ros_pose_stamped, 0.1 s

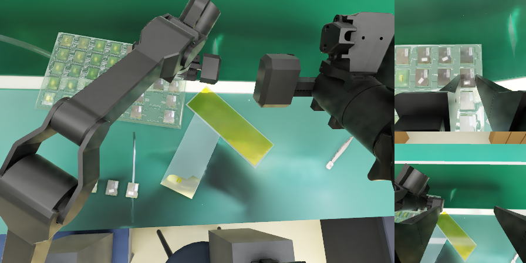R 350 -219 273, 76 2 -65, 2 -100 -1, 85. L 473 -42 33, 39 -5 -92, -14 -99 -1, 21. Camera 156 -14 590, 27 -13 -95, -3 -99 12
right_pose: {position: {x: 0.3499, y: -0.2186, z: 0.2726}, orientation: {x: -0.908, y: -0.007, z: -0.419, w: 0.007}}
right_gripper: {position: 0.0848}
left_pose: {position: {x: 0.4725, y: -0.0423, z: 0.0333}, orientation: {x: 0.977, y: -0.072, z: 0.202, w: 0.009}}
left_gripper: {position: 0.0208}

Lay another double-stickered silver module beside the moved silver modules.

right_pose: {position: {x: 0.3499, y: -0.2186, z: 0.2724}, orientation: {x: -0.908, y: -0.007, z: -0.419, w: 0.007}}
left_pose: {position: {x: 0.4573, y: -0.0369, z: 0.0347}, orientation: {x: 0.976, y: -0.073, z: 0.205, w: 0.012}}
left_gripper: {position: 0.0172}
